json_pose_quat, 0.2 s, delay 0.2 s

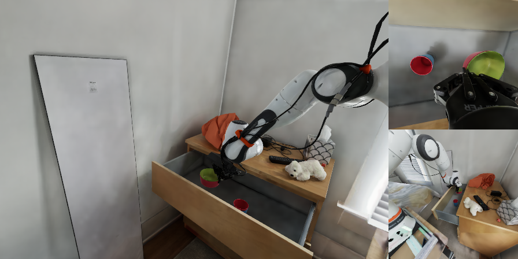R 699 -56 -79, 17 4 -98, 97 19 17, 3. Camera 160 602 504, 71 -61 -35, -63 -78 7
{"arm": {"position": [0.699, -0.056, -0.079], "rotation": [0.053, 0.631, 0.771, 0.069], "gripper": 0.003}}

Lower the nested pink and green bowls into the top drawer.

{"arm": {"position": [0.710, -0.053, -0.136], "rotation": [0.058, 0.632, 0.769, 0.076], "gripper": 0.000}}
